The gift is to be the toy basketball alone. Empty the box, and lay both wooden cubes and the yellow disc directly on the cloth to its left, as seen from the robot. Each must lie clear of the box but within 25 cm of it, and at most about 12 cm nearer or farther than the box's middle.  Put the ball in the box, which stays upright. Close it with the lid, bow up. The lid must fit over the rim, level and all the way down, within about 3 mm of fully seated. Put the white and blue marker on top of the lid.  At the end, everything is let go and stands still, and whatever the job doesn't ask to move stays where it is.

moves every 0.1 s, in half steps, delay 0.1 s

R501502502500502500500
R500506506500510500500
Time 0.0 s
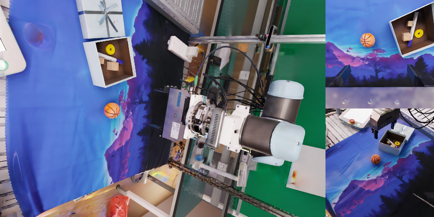C645 R601590203501600499474499403111

R498512515500522500500
R496522526500536500500
R495532536500552500500
R496540547500564500500
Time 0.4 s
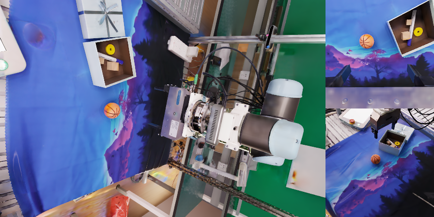C645 R600592204501600499467499406111

R496548555502578499500
R497552561502588499500
R499558566502596499500
R500562570502600499500
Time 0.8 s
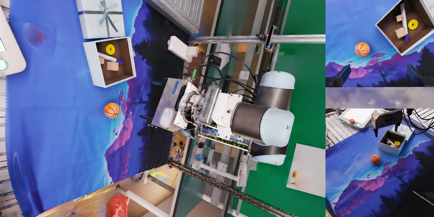C645 R600597210501600499440499420111

R503564574502604499500
R505564573502604499500
R506562573502602499500
R507560568500598500500
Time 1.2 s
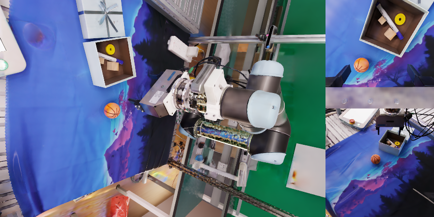C645 R600604219501600499412500452111

R508556564500592500500
R509552558500584500500
R509546549500572500500
R509538541500560500500
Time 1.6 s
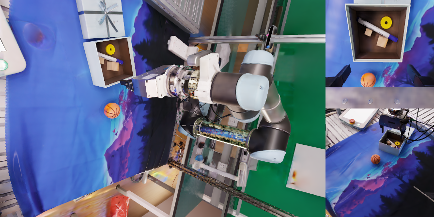C645 R601611227500600500401500489111

R508528529500544500500
R505518519500528500500
R503510512500516500500
R502506506500508500500
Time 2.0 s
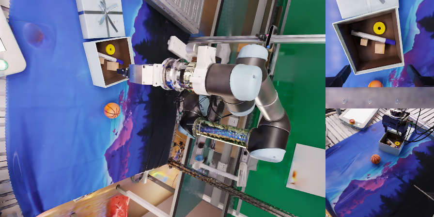C645 R602614230500600500400500509111

R501504504
hold
hold
hold
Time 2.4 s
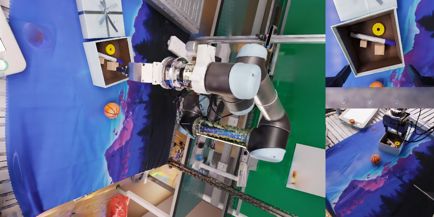C645 R602615231500600500401500512111

hold
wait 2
R499512498500500500460
R498522499500498500460
R498534499500498500460
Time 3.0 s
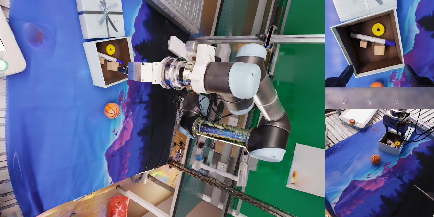C645 R602616231500600500401500512080

R498542499500498500462
R498546499500498500474
R498536499500498500487
R499538498
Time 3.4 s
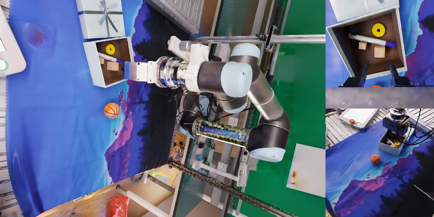C645 R602620231500600500401500511044

R499538498
R499542498
R499546498
R499548498
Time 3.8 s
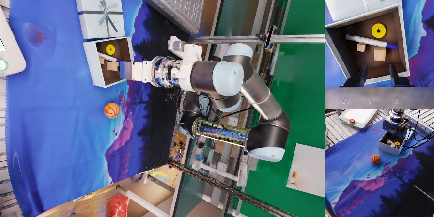C645 R602625231500600500401500511043

R499550498
R499550498
R499544498
R499544498
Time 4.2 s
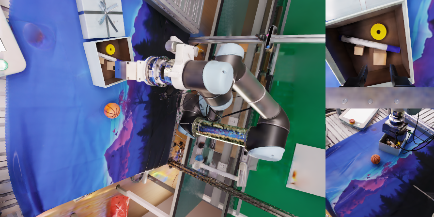C645 R602631231500600500401500511043

R499544498
R499546498
R499548498
R499548498
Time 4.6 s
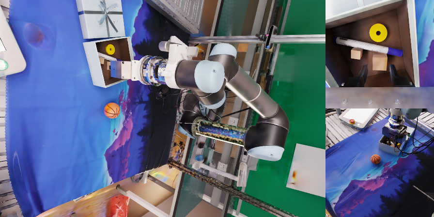C645 R602636231500600499401500511043

R499538498
R499526498
R499514498
R498508499
